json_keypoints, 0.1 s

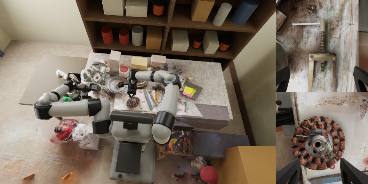R 347 44 133, -22 9 -97, 97 -2 -22, 51. L 323 354 122, 2 -37 -93, -100 -1 -2, 82. Camera -199 -32 1178, 48 2 -88, 7 -100 2
{"right": {"points": [373.9, 33.8, 249.8, 312.7, 45.0, 141.2, 381.9, 43.8, 125.3]}, "left": {"points": [320.7, 399.2, 233.2, 272.2, 353.9, 121.0, 373.9, 354.7, 122.8]}}

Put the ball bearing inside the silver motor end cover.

{"right": {"points": [369.7, 30.9, 245.5, 307.4, 42.7, 137.4, 377.5, 41.4, 120.9]}, "left": {"points": [320.7, 399.2, 233.3, 271.9, 354.0, 121.0, 374.5, 354.9, 122.9]}}
